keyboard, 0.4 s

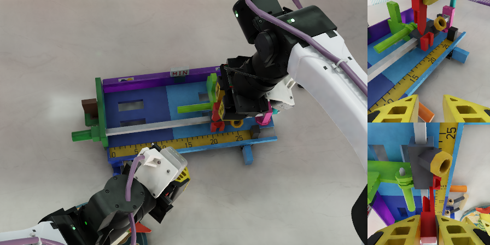R 98 717 351, -35 94 -1, 16 5 -99, 12. L 17 766 254, 63 40 67, 73 0 -68, 22. Camera 859, 4 91 41, 100 -4 0

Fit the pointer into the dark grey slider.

R> s1 x12 L> x1
